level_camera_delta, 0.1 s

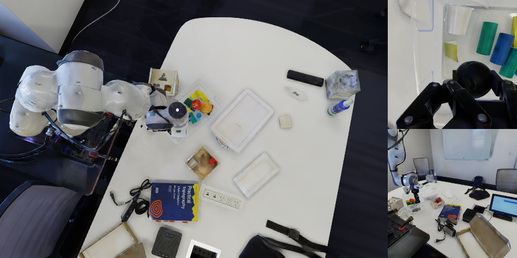R -73 1328 273, -2 100 1, 72 1 70, 49. Camera 1423, 0 98 19, 100 0 0

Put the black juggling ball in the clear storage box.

R518537505500502497460
